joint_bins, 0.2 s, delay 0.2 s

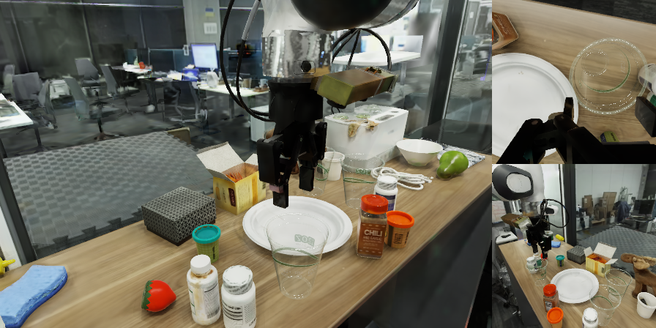R joints 0 6 7 -128 0 133 5, 526 76 157, -2 3 -100, -3 100 3, 61. Camera 289 432 376, 63 -68 -37, -74 -67 -4

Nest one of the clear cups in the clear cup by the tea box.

129 127 129 127 128 128 130 187
